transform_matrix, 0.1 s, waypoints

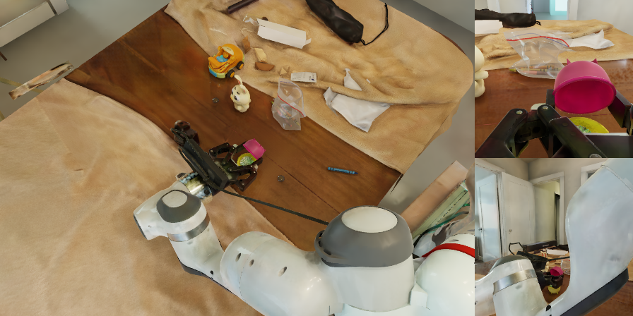R 503 176 69, 1 -98 -19, -100 -1 0, 59. Camera 186 478 896, 36 -28 -89, -65 -76 -2
matrix: 0.002 -1.000 0.006 0.503 -0.195 -0.006 -0.981 0.176 0.981 0.001 -0.195 0.069; gripper: 0.059

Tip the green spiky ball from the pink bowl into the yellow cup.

matrix: 0.010 -1.000 0.005 0.503 -0.211 -0.007 -0.977 0.177 0.977 0.008 -0.212 0.069; gripper: 0.019
